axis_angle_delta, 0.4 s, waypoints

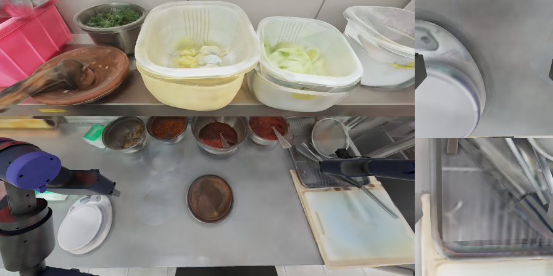R 525 -356 121, 43 -6 -90, 2 -100 8, 90. L 419 474 122, 0 1 -100, -2 -100 -1, 90. Camera 299 115 665, 54 -1 -84, -1 -100 1

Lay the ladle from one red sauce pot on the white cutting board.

right position: 4.2 13.4 5.0; rotation: 0.27 -0.92 0.30 21.0
left position: 0.1 0.2 0.1; rotation: 0.12 -0.95 0.30 0.1
